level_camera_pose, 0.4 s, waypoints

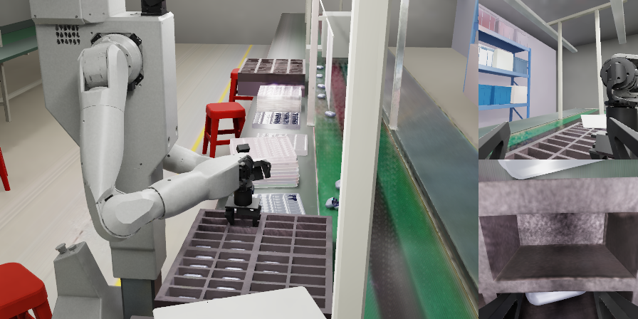R 14 827 1644, 2 99 10, 98 0 -18, 63. L 63 694 1828, 34 -54 -77, -92 0 -40, 84. Camera 877, 0 34 94, 100 0 0
R503707661502599510598500482063 L516673707534446423408500460084

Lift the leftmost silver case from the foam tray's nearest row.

R503708661502599510598499483063 L516673707533446423408500460084
